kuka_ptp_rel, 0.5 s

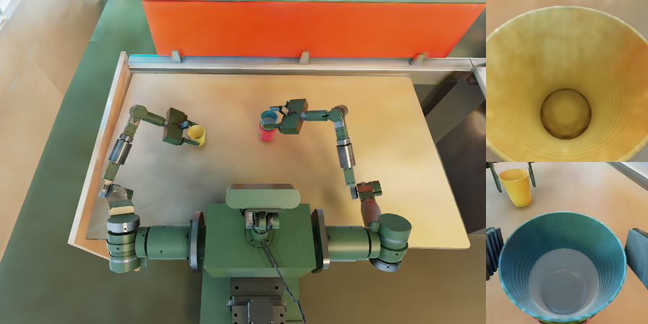R joints 143 -77 -108 -80 72 81 -39, 579 -77 163, 30 83 -47, 94 -34 0, 86. L joints -125 -64 115 -90 -85 85 59, 551 251 62, 0 -80 -60, -100 0 0, 86. Camera -179 43 1197, 46 0 -89, 0 -100 1

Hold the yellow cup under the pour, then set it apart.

R: PTP_REL {A1 0.68, A2 5.19, A3 4.15, A4 -5.65, A5 4.28, A6 6.07, A7 3.34}
L: PTP_REL {A1 -1.76, A2 4.92, A3 -3.95, A4 1.07, A5 -5.24, A6 4.94, A7 1.81}
